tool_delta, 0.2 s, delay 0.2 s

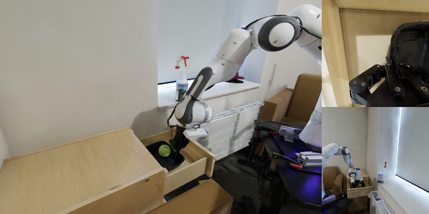R 88 588 736, -21 97 -14, -83 -25 -51, 10. Camera 486, 0 39 92, 100 0 0

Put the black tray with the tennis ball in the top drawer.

R496499547499498500490
